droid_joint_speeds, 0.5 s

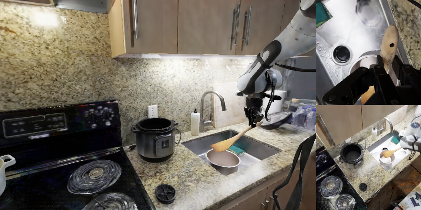R joints -52 25 15 -111 -19 141 -90, 506 -406 348, 4 -16 -99, -92 39 -10, 21. Camera 3 423 675, 88 -42 -24, -43 -90 -2

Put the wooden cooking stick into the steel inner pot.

[0.32, 0.24, -0.24, 0.00, -0.48, 0.17, 0.62, 1.00]
